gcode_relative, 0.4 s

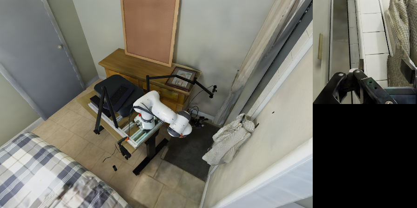R 439 337 140, 75 11 66, 22 -97 -8, 62. Camera 652 -603 1281, -46 51 -73, 74 67 0

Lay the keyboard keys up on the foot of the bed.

G91 G1 X-25.5 Y-51.4 Z-14.5 A-3.7 B-5.6 C6.7 S62.7
